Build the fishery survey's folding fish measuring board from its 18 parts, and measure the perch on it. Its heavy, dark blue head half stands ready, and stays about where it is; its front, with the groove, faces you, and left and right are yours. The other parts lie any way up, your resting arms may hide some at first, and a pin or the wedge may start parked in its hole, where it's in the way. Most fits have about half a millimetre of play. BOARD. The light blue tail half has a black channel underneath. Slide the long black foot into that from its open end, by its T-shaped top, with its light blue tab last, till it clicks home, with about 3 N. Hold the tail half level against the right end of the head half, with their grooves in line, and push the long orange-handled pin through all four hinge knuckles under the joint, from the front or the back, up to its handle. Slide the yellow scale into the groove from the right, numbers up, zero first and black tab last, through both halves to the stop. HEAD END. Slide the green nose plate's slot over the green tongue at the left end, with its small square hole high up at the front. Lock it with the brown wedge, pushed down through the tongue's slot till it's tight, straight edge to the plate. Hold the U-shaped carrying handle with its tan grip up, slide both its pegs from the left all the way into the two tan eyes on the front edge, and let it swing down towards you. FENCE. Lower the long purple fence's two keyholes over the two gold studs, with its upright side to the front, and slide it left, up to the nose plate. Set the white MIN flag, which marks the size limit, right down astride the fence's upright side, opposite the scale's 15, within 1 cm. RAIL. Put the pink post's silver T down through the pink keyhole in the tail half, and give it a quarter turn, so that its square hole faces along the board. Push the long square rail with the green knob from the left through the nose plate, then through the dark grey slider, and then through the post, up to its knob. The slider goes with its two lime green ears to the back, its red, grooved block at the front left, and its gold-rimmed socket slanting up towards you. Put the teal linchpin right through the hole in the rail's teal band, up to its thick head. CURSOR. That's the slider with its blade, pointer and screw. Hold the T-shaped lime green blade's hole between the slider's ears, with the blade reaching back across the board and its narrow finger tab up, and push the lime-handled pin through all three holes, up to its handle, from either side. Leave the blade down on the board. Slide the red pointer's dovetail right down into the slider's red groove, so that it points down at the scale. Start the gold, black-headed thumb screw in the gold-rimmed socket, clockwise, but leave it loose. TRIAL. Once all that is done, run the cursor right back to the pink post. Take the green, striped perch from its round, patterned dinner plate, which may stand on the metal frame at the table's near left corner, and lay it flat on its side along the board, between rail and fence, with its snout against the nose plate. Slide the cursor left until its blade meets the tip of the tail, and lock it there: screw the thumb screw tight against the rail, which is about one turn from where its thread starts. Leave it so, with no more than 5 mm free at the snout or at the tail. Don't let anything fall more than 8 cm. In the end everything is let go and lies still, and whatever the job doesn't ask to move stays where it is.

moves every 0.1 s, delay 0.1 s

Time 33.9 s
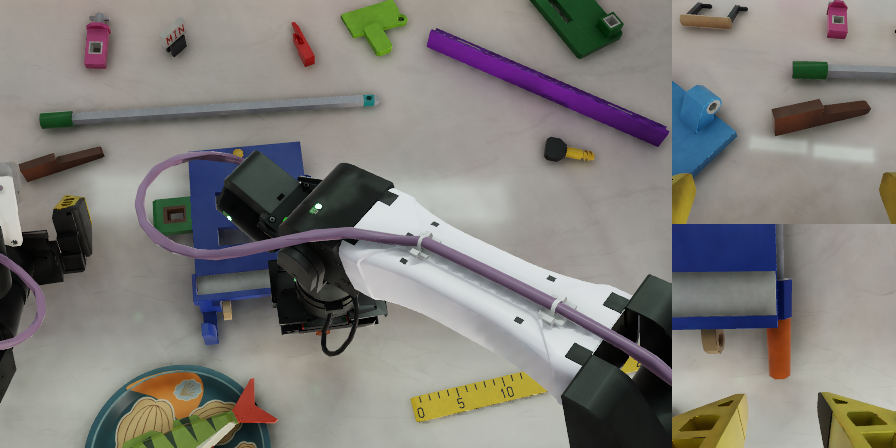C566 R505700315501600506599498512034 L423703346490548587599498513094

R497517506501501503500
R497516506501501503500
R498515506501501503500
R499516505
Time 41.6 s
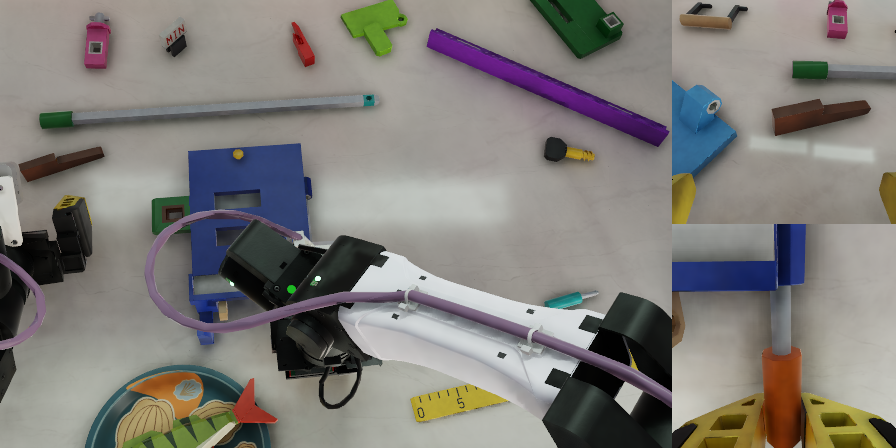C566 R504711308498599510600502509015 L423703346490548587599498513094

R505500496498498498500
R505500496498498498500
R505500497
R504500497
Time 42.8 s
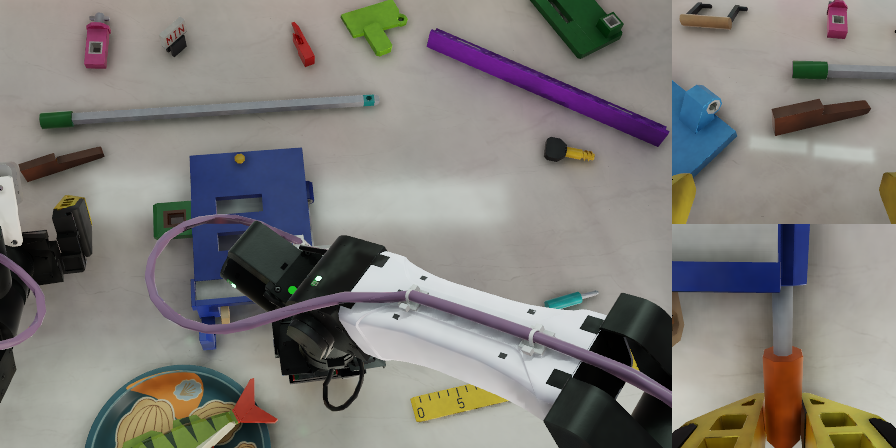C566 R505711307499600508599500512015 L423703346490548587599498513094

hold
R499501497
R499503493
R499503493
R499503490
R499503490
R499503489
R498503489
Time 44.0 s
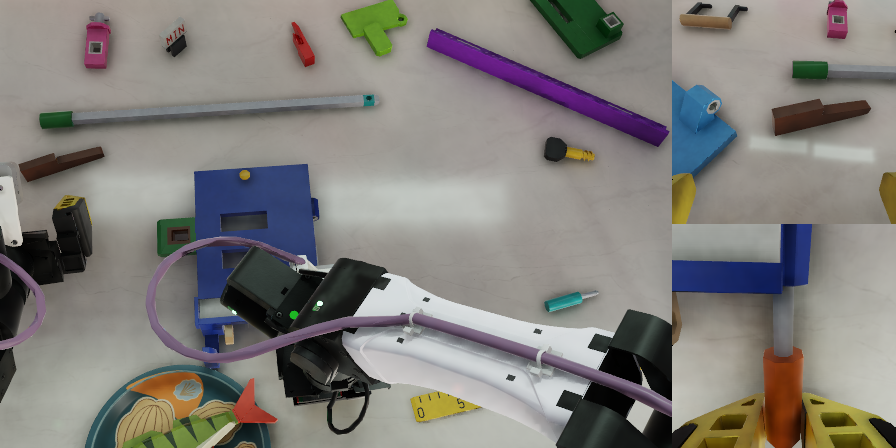C566 R506711302500600507599499512015 L423703346490548587599498513094

R496502499
R495502499
R495502499
R496502500
R496502501
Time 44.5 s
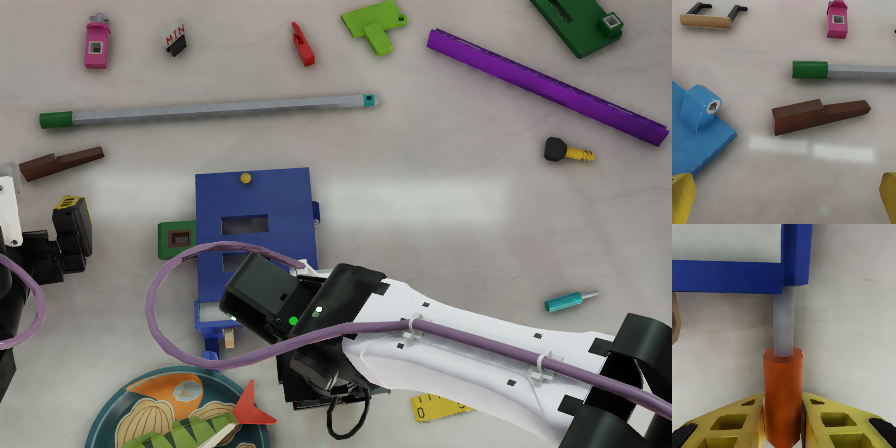C566 R506711301500600507599499512015 L423703346490548587599498513094

R496502502
R496502502
R496502502
R497502502
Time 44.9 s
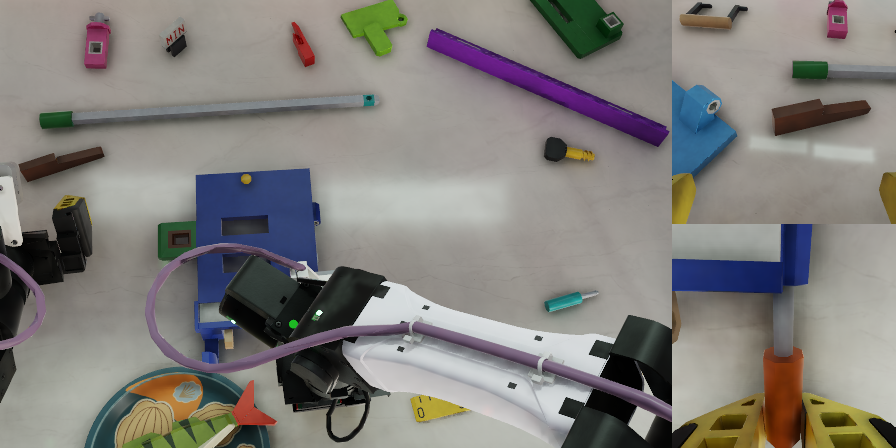C566 R506711300500600507599499511015 L423703346490548587599498513094

R497502502
R497502503
R497502503
R497501503
R497501503501500501514 L502496500496505504460
R497501503501500501509 L503492500492511508460
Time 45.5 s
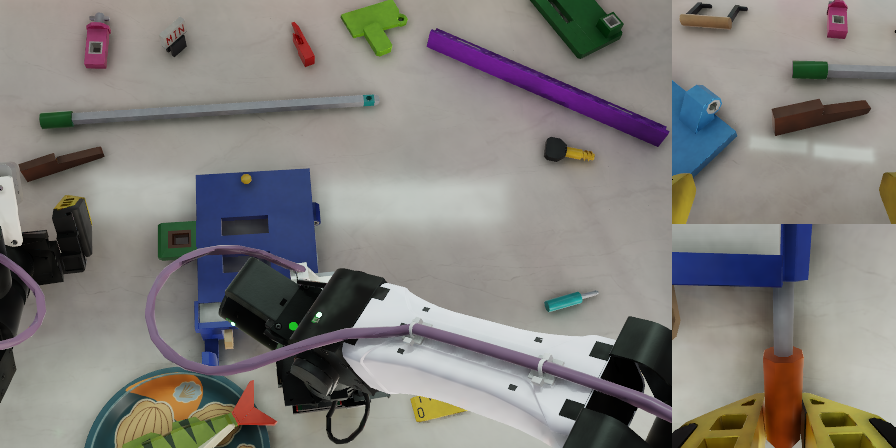C566 R506711300500600507599499512018 L423703345490548587599499513084

R506489507 L508488500489515510460
R517476513502502500500 L513480503490517511475
R521469514502503500500 L515484501491516510485
R531463511502503499500 L517492496489516509500
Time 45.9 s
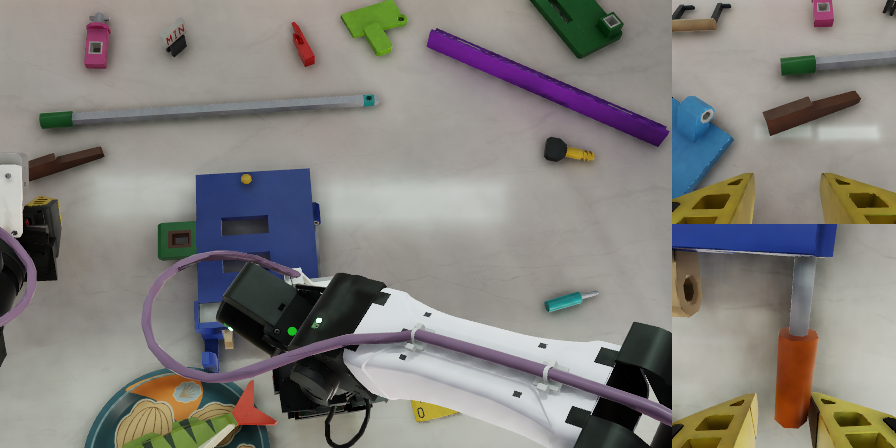C566 R505709299497600506599502514024 L424700346494555583600507502032

R538463508501502497500 L518495494488515509500
R543464504500501496500 L521491495489516509500
R538475502499501495500 L518488497493514507500
R541479498499501495500 L519487497494514506500
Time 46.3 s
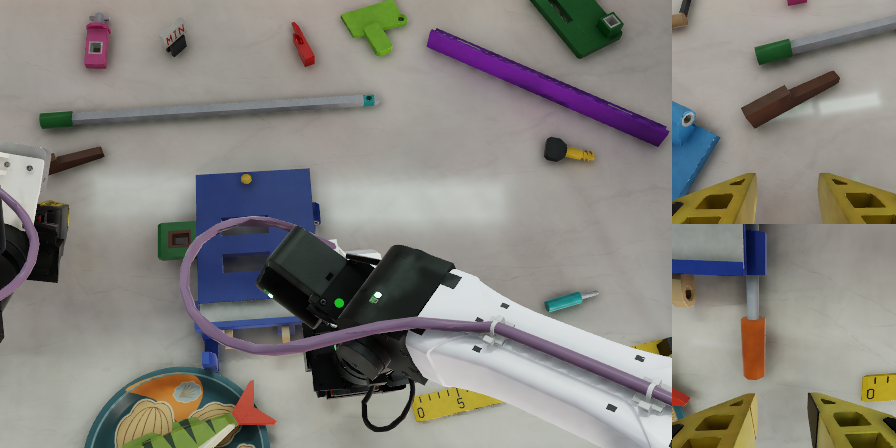C566 R512697301494599509599505512024 L428700345499564577598514489031

R545481495498501494500 L521488495493514507500
R551477494499501495500 L527485496493516507500
R540480497499501495500 L522484498495514505500
R541483494499501495500 L521484497495513505500
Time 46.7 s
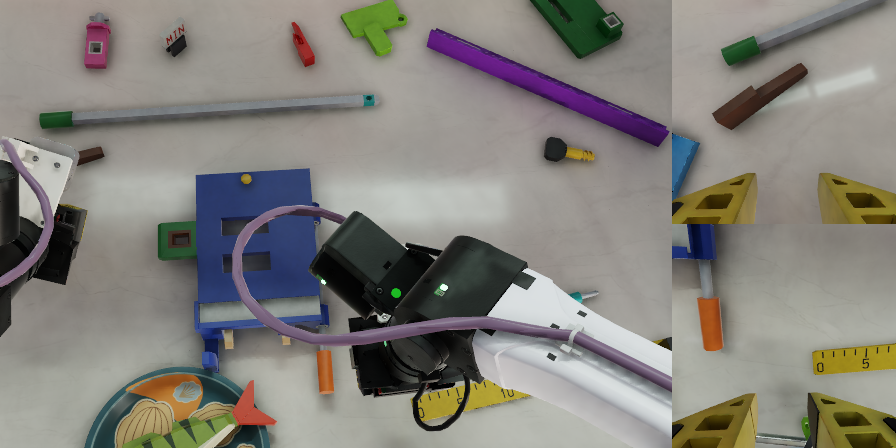C566 R522691300494599508599505512024 L433699344504570571596518477031

R544486490499501495500 L523486495494514506500
R551484487499501495500 L529484494493516507500
R542485490499501496500 L523486496495513505500
R540489488499500495500 L523489494493514506500
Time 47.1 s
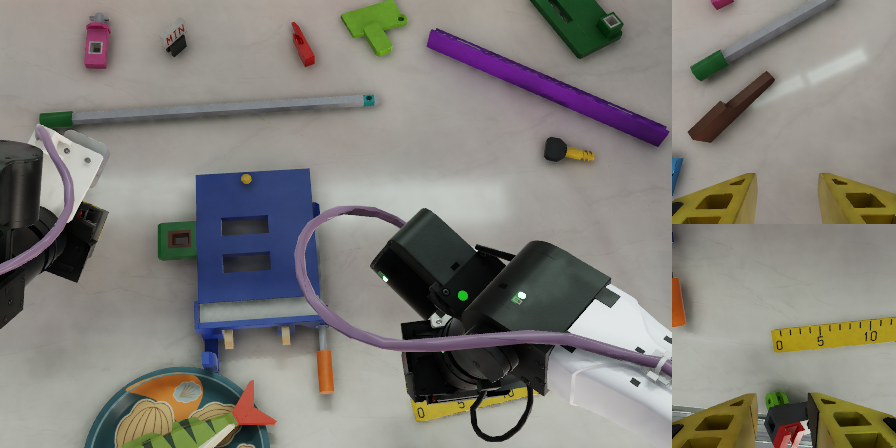C566 R533686297495599509599504512024 L439696344508574566591522465031

R543495484498500495500 L525492491491515507500
R545497482498501495500 L529492492491516507500
R542502482498501495500 L535494491489519508500
R536509483498500496500 L537498487486521509500
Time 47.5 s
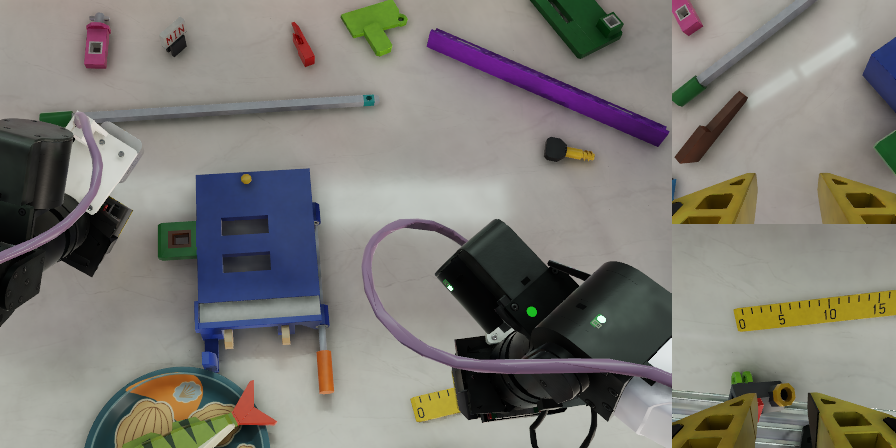C566 R543684293495599509599504512024 L447692343512578562585524453031

R526510488498500495500 L541499485485524510500
R517505494499501496500 L542499483484525510500
R509499501 L541501482483525510500
R509499502 L539503481483525510500
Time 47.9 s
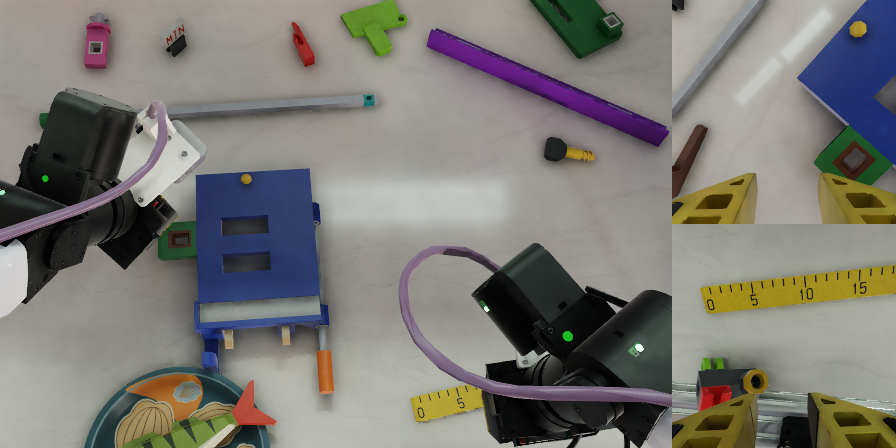C566 R549687289497600508599502512024 L460690343517585550571525434031

R509499502500501497500 L536504479483526510500
R509499502500502497500 L531505478483525510500
R507499501 L521505480486520508500
R506499500 L517506481486519507500
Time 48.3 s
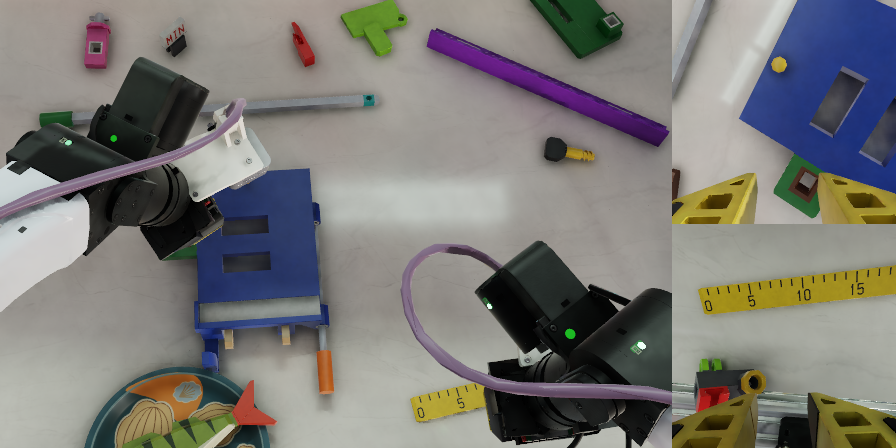C566 R549687289497600508599502512024 L472690342519591536553521418031

R504498500 L515506481486518506500
R504498501 L517505484487518506500
R502498502 L516506483487519505500
R501498502 L513506482487518505500
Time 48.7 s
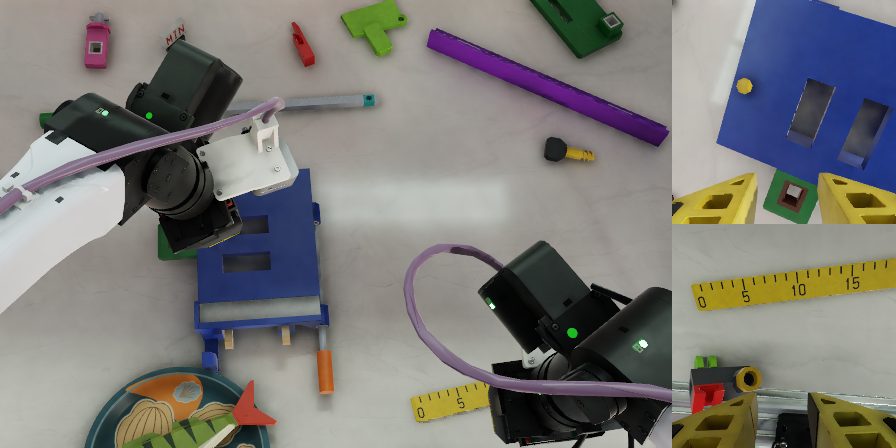C566 R550687289498600506599501511024 L476691341518595525539517409031

R500498503 L510506482487517505500
R500498503 L509506483488516504500
R499498502 L507507483487518504500
R499498502 L505510483485520505500
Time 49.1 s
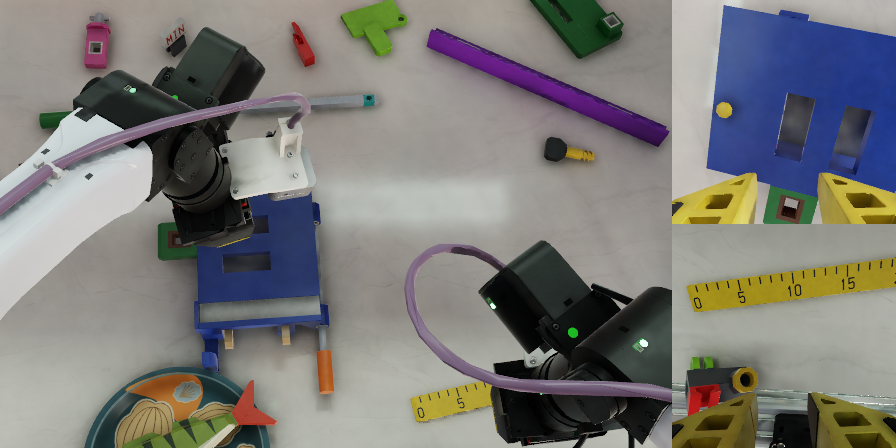C566 R551687289499600507599500511024 L480692340518597517526512404031

R499498502 L504509484487517504500
R499499501 L501507483489513503500
L499503482490508502500
L499501485492506501500
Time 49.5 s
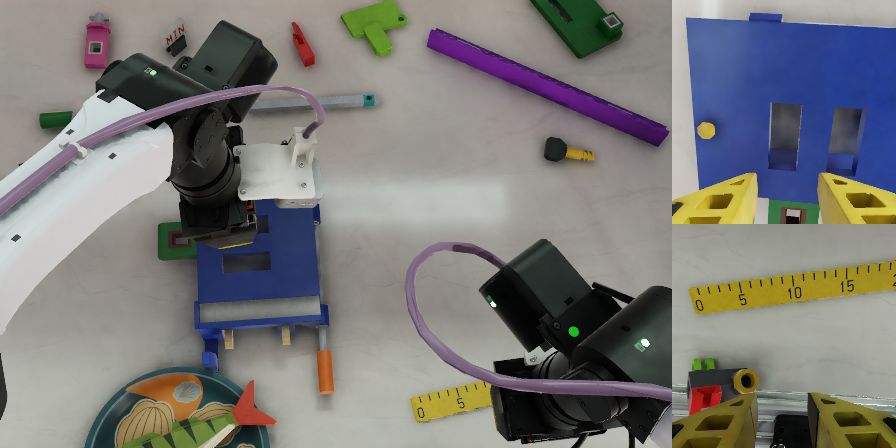C566 R551686289499600508599500511024 L481694340516598509514507401031

L500501487493504501500
L500502487493504501500
L500502489494503501500
L500502491495502501500
